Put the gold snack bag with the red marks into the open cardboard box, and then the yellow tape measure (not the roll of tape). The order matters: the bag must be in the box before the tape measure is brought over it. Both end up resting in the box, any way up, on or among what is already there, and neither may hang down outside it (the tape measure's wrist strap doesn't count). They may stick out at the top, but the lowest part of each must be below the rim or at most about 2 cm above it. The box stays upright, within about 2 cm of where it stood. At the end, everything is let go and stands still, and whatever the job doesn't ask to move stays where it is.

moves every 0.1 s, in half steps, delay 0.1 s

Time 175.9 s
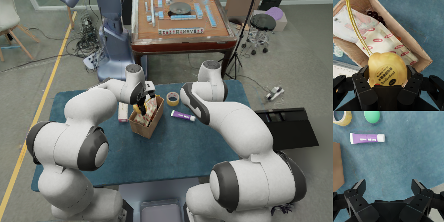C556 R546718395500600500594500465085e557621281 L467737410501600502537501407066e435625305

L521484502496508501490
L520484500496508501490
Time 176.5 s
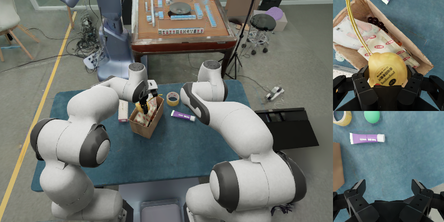C556 R546718395500600500594500465085e557621281 L470737412501600502534501406066e435626308

L505482489
L503482488
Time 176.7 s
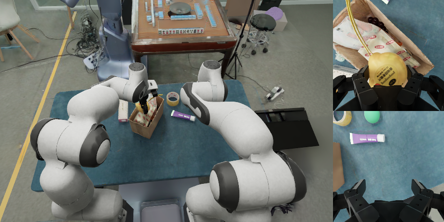C556 R546718395500600500594500465085e557621281 L470737412500600501534501406066e436626308

L503482490
L500486493
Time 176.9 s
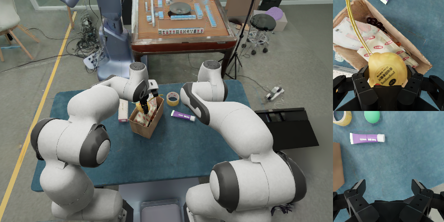C556 R546718395500600500594500465085e557621281 L470737412500600501534500406066e436626308

L497490492
L494492495
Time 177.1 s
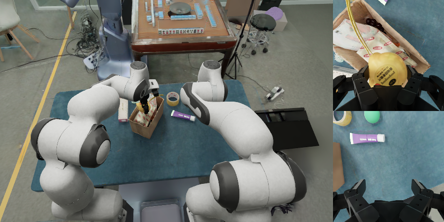C556 R546718395500600500594500465085e557621281 L471736412500600500533500406066e436626307

L494494495
L494498495
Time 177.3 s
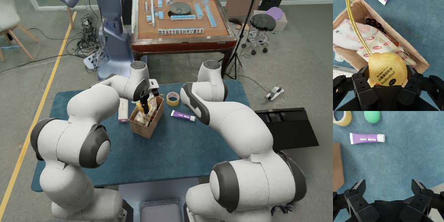C556 R546718395500600500594500465085e557621281 L471735412500600500533500406066e436626307

L496500495
L496502495
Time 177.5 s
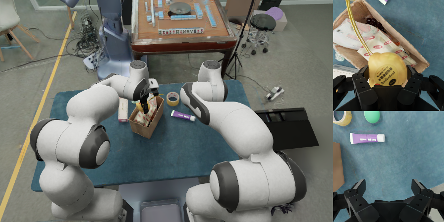C556 R546718395500600500594500465085e557621281 L470735412500600500533500406066e436626307

L499504496
L499504496
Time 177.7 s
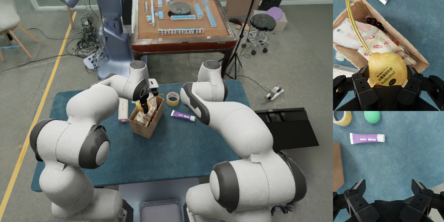C556 R546718395500600500594500465085e557621281 L470735411500600500533500406066e436626307

hold
hold
